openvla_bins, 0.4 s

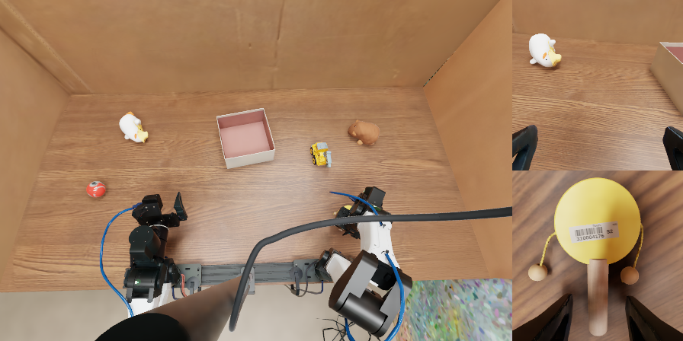R 311 193 871, 3 30 95, 85 50 -18, 40. L -288 85 765, -9 -77 63, 99 -12 0, 93. Camera 893, 1 -38 -92

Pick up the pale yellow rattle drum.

128 128 128 128 128 128 107 128 128 128 128 128 128 255
